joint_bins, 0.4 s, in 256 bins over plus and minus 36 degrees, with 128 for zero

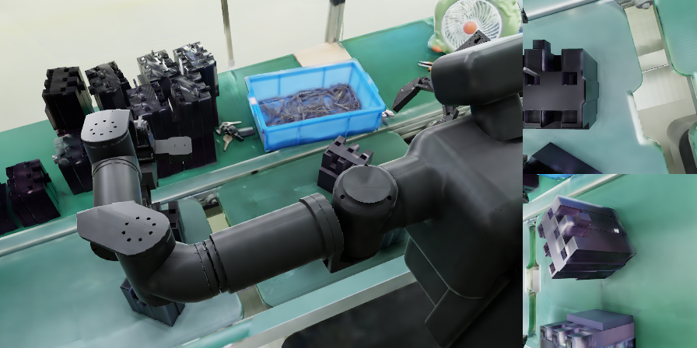R joints -9 -44 10 -146 -172 -63 -87, 310 -112 211, 3 69 -72, -100 3 0, 108. L joints 86 89 80 -96 -3 -9 -81, 358 508 147, 0 0 -100, -97 26 0, 108. Camera -298 512 1031, 58 -24 -78, -39 -92 0

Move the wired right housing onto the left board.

128 128 128 128 128 128 128 255 123 126 133 125 130 128 118 255
